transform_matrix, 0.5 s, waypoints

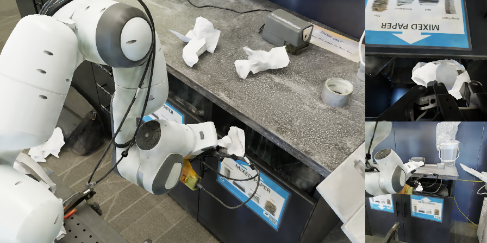R 584 -11 -90, 73 -6 -68, 3 100 -5, 24. Camera -28 -452 752, 51 50 -70, 70 -72 0
matrix: -0.683 0.035 0.729 0.584 -0.010 0.998 -0.057 -0.011 -0.730 -0.046 -0.682 -0.090; gripper: 0.024

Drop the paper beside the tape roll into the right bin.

matrix: -0.509 0.052 0.859 0.702 0.023 0.999 -0.048 -0.016 -0.861 -0.005 -0.509 -0.120; gripper: 0.000
